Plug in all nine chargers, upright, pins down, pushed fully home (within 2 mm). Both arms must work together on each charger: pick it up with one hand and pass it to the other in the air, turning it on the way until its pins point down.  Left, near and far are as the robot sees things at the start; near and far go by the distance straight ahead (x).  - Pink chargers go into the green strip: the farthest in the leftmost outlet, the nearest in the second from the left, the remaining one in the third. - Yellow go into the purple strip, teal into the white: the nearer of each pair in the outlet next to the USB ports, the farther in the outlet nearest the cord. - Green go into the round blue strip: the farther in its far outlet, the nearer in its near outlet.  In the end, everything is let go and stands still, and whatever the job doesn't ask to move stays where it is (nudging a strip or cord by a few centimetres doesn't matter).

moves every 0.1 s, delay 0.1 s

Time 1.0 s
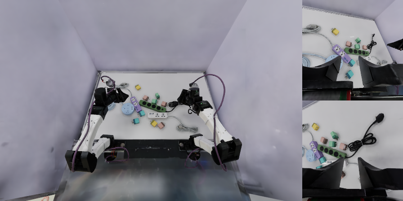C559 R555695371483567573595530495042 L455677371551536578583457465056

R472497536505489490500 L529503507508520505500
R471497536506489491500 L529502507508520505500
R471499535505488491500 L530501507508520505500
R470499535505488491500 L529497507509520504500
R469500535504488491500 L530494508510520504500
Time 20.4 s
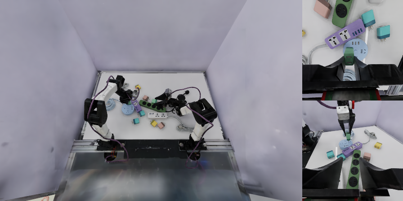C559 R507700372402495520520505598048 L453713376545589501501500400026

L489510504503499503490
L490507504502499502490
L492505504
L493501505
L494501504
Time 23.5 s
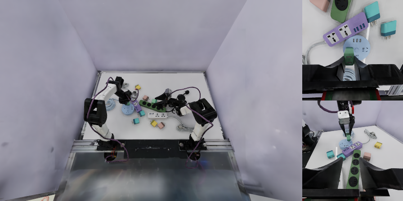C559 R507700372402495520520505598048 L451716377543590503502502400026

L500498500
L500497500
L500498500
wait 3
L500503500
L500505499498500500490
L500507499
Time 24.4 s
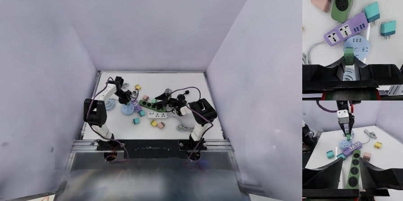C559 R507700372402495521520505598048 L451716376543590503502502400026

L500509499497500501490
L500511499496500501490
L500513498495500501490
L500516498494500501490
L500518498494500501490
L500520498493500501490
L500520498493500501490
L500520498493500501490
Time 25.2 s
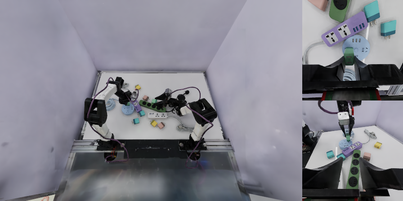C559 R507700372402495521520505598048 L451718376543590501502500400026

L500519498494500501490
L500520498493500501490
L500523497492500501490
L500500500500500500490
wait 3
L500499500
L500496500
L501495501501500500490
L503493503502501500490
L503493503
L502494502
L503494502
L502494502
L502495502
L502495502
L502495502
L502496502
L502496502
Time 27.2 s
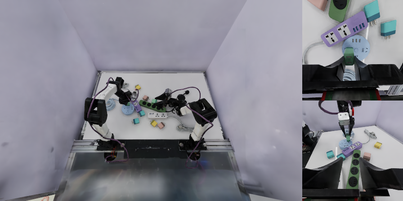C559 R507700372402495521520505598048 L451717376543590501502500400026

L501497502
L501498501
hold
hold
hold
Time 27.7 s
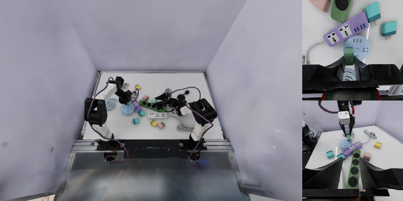C559 R507700372402495521520505598048 L451716377543590502502501400026

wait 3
L500503500
L500505500499500500490
L500508500498500500490
L500510499497500500490
L500512499496500500490
L499515499495500500490
L499517498494500501490
L499519498494500501490
L500521497493500501490
L499521497493500501490
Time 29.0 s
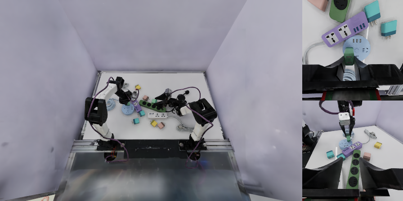C559 R507700372402495521520505598048 L451718377542591500502499400026

L499521497493500501490
L499521496493500501490
L499519497494499501490
L499517497494499501490
L499515497495499500490
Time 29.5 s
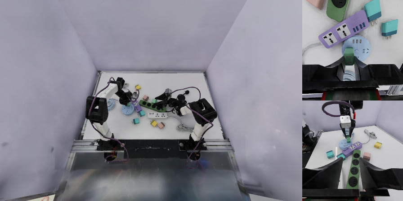C559 R507700372402495521520505598048 L451720377542591498502497400026

L499515497495499500490
L499514497495499500490
L500514497495500500490
L500513497495500500490
L500500500500500500490
L500500500
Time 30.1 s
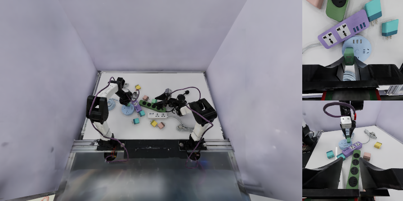C559 R507700372402495521520505598048 L451721377542591497502496400026

L500499500
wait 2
L499503499500500500490
L499507498499500500490
L499508498
L499511496498500501490
L499514495497500501490
L498517493495500501490
L497521491494500502490
L497521491494500502490
L496523489493500502490
L495525488492500503490
L495526487492500503490
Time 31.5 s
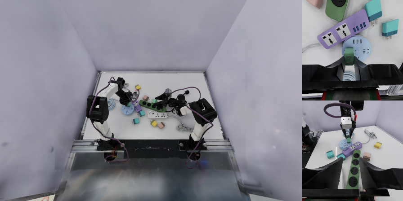C559 R507700372402495521520505598048 L451722377541591496502494400026

L495525485492500503490
L494527484491500503490
L493529482490500504490
L493531481489500504490
L493531481489500504490
L493531481490500504490
L493531481490500504490
L493531481489500504490
L493531481489500504490
L493531481489500504490
L493531481489500504490
L493531481490500504490
L493531481489500504490
L493531481489500504490
R495500500503500499506 L495518488493500502490
R491499501507499497506 L498505496497500501490
R488499501509499496505 L500495501500500500490
R481497503514499493500 L500496501
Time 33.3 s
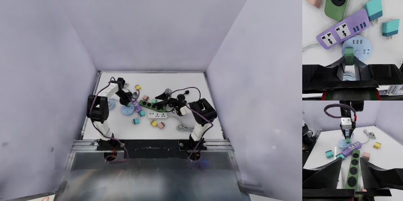C559 R507700373402496521521501598054 L451722377541591496502494400026

R476496502519499491500 L500497500
R473494503523499489500 L499497499500500500527
R474491504525500489500 L500497499500500500527
R475490506526501489500 L499491499500500500525
R475490506527501489500 L500485500
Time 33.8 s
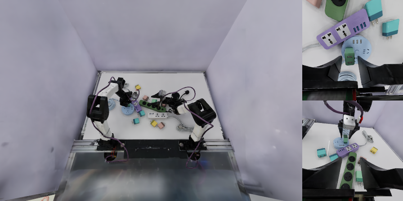C559 R497700375402503519518476596054 L451722377541591495502494400052

R475491506527500488500 L500474500
R475491505527500488500 L500466499
R477490505525500489500 L499457497
R479491504523500490500 L499451495
R482492503520500491500 L499450493
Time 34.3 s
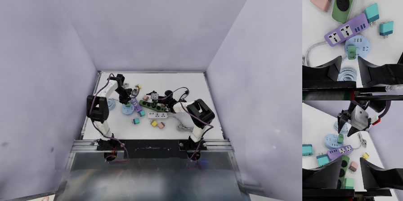C559 R488699377403511520512448585054 L451711379542591497502495400052

R482492503520500491500 L502459505500494497500
R481493503520500491500 L505470516501489494500
R482494502518499492500 L507480521500487493500
R482496502518499492500 L510497528500485491518
R482499502517499492500 L511509533500483489518
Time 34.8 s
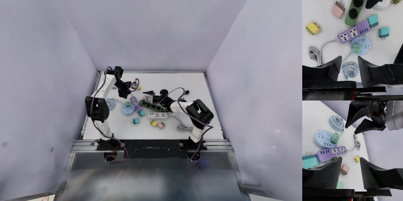C559 R482696379404515523506429571054 L453699386544590504509500400057

R481501502516499491500 L512513536502483488512
R480500501516499491500 L514514544505482487500
R480498501517499492500 L515516547506482487500
R481497501517499492500 L515517548507482487500
R481498501517499492500 L515520548507482487500
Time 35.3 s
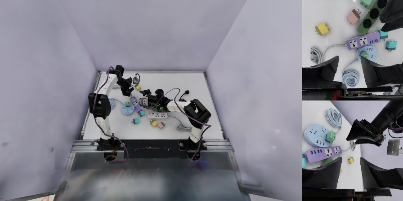C559 R476696381406519527498417556054 L457706399551585514528500404070

R480498502517499491500 L516521548507482486500
R480497502517499492500 L517522548506482486500
R480497501516499492500 L516521548507483486500
R482498500515499492500 L515519545507484487500
R484498500513499493500 L514515539507486488500
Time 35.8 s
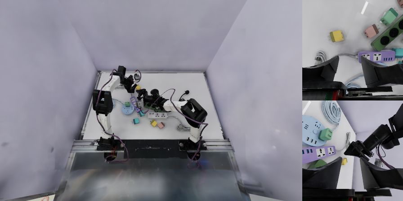C559 R470695383408523530490408539054 L461715413555578529546501411070

R486497499512499494500 L513510534506488489500
R488497499510499496500 L512507529506490491500
R489497498508498497500 L510506524505492492500
R489497497507498497500 L508505521505493493500
R489497496505498498500 L507504518504495494500
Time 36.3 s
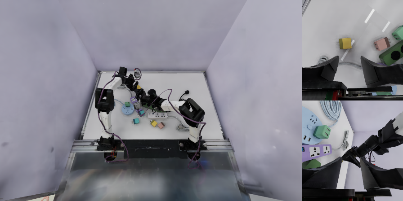C559 R467695385409525533484405528054 L464720422556573539557500418070

R489496495505498498500 L507504516504495495500
R489497495504498499500 L506504514504496496500
R490497495504498499500 L507502515504496496500
R490497496504498499500 L506501514504496496500
R491496495503498499500 L505501512504497497500
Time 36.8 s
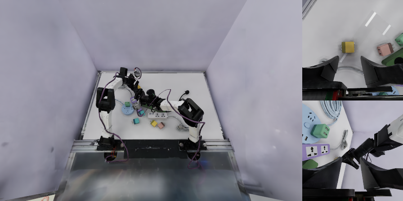C559 R466695385410526534481405524054 L465722425557571542560499420070

R492496495 L504499511504497497500
R493496494 L503497509504498498500
R493497494 L503497508504498498500
R493496494 L502497507504499499500
R494496494 L502497507504499499500
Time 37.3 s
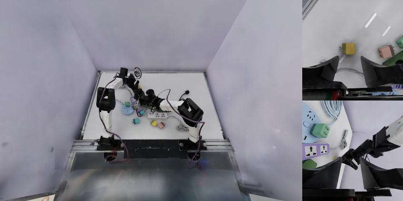C559 R465695384410526534480405522054 L465722427557570543561498421070

R496498496 L502498506503499499500
R499499499 L501500503
R500500500
L499503499
L499502499
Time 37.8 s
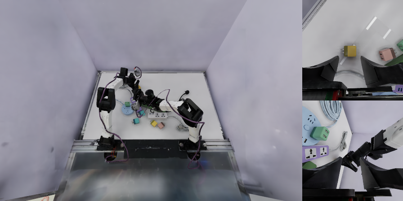C559 R464694384409526533480404522054 L466722428558568546562500422070

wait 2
L500507499
L500515498
L500522499
L500526500
L501524502
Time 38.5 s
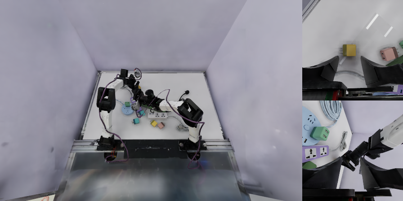C559 R464694384409526533480404522054 L466727427557568545562499422070

L501520502
L501511503
L501504503
L501500503
L501500502
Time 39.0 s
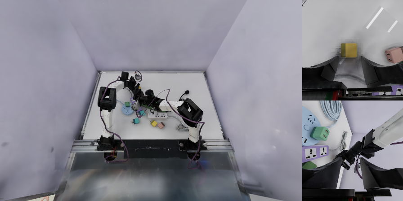C559 R464694384409526533480404522054 L466732428557568546562500422070

hold
hold
L500501500500500500460
L500501500500500500460
L500501500500500500460
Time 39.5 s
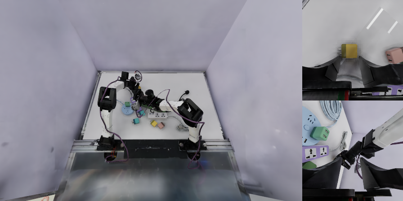C559 R464694384409526533480404522054 L466732428558568546562500422045

L500501500500500500460
L500501500500500500460
L500501499499500500460
L500493499
L500484499
L498470497
L495455496498501499490
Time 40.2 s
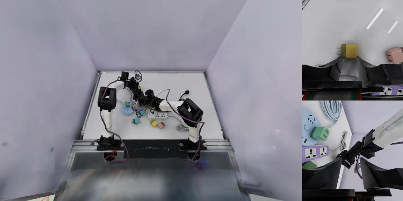C559 R464694384409526533480404522054 L466732428557568545562500422045

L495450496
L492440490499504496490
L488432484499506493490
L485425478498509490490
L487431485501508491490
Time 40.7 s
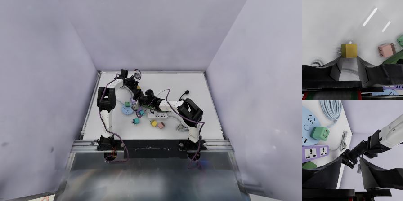C559 R464694384409526533480404522054 L463724423559571537561490421009

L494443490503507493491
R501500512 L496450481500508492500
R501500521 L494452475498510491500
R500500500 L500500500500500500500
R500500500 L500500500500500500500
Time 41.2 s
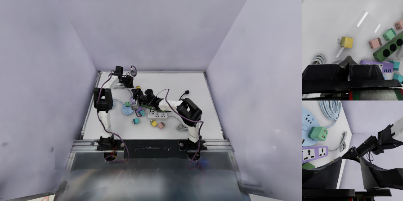C559 R463694386409525533481404521054 L460716419565569531556483419000

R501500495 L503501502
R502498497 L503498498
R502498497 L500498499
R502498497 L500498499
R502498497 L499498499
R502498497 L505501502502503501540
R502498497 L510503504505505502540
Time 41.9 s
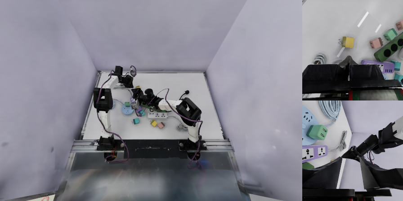C559 R463695386409526533481404522054 L460717420564569533557485419008

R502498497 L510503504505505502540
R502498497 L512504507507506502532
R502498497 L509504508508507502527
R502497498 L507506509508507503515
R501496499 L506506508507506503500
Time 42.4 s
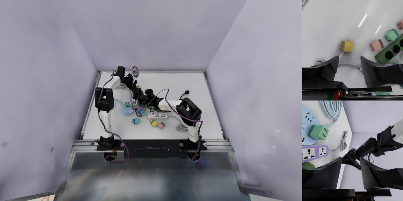C559 R463695386409526533480404522054 L465719422565568532553490416069

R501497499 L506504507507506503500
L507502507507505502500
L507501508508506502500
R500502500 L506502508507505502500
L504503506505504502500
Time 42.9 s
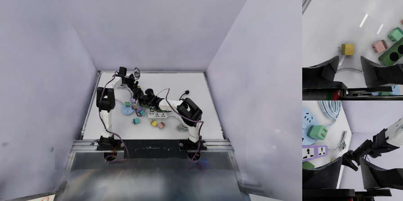C559 R463694385409526533481404522054 L467721423566568533548495413069

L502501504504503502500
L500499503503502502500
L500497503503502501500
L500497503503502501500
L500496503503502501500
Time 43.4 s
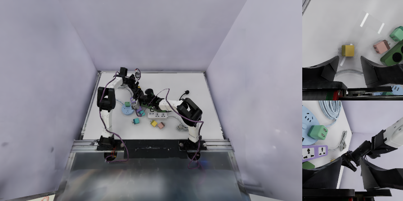C559 R463694385409526533481404522054 L468722424566568533547497412069

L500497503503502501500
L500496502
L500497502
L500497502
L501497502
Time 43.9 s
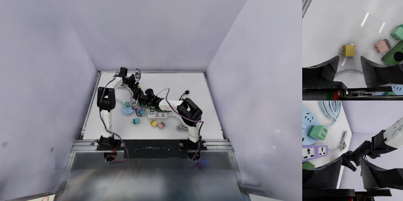C559 R463694385409526533481404522054 L467722424566568533546499411069

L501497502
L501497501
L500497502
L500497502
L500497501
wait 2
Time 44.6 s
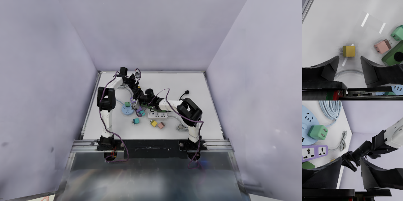C559 R463694385409526533481404522054 L468722424566568533546500411069

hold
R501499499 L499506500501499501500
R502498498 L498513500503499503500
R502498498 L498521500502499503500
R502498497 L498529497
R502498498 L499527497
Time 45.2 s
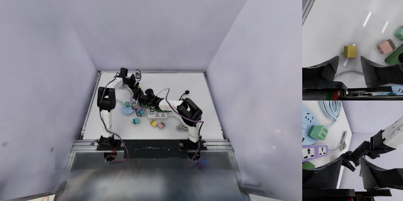C559 R463694385409526533480404522054 L467724426564568536546503412069

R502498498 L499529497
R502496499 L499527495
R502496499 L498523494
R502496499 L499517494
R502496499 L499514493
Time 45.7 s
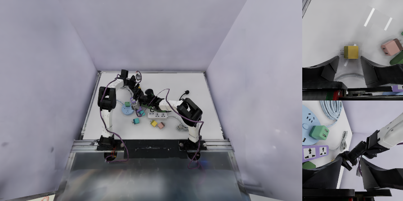C559 R464694385409526533480404522054 L467728427564567537547505412069

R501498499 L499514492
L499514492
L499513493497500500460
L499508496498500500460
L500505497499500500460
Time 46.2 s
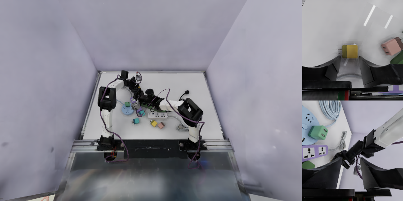C559 R464693385409526533481404522054 L467731425564568536547503412045

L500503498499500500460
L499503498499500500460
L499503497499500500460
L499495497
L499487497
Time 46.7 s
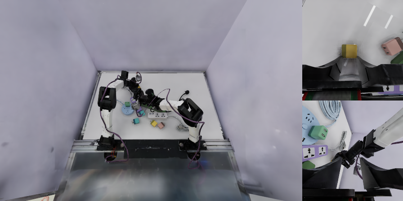C559 R464693385409526533481404522054 L467731426564567537546504412045

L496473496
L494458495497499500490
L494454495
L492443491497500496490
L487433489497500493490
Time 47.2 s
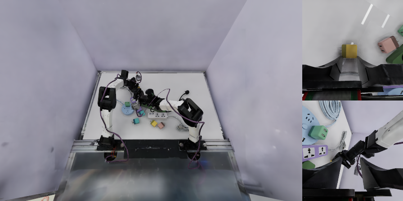C559 R464693385409526533481404522054 L467729422563571531546497411045

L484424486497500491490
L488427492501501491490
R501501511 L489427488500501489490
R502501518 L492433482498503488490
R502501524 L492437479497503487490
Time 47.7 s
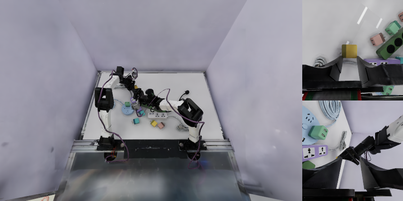C559 R464694384409526533480404522054 L461718418566570525548486413045

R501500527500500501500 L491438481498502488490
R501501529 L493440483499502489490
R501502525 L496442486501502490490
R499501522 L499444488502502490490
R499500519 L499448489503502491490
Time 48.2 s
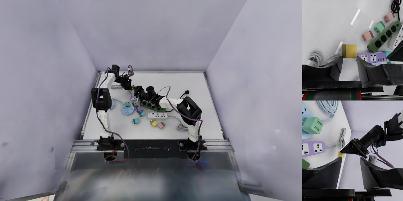C559 R465694392410526534481404522054 L457712413571568519546475415045

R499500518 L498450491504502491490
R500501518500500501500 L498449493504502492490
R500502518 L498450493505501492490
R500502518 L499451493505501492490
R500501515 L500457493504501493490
